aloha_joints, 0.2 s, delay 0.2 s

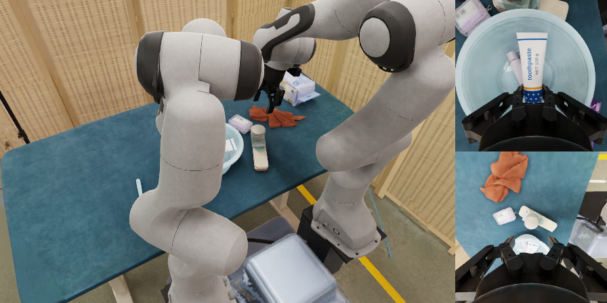R joints -10 -17 7 -152 23 131 26, 400 -225 198, 0 25 -97, -100 0 0, 75. L joints -58 14 28 -140 -31 151 57, 418 7 67, -4 -13 -99, -97 26 1, 38. Camera -351 362 942, 60 -35 -72, -51 -86 0
[-1.010, 0.248, 0.481, -2.447, -0.544, 2.638, 0.990, 0.44, -0.174, -0.302, 0.122, -2.650, 0.399, 2.294, 0.458, 0.88]

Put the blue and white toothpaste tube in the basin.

[-0.974, 0.335, 0.442, -2.389, -0.603, 2.653, 1.039, 0.30, -0.174, -0.304, 0.122, -2.656, 0.399, 2.297, 0.458, 0.88]
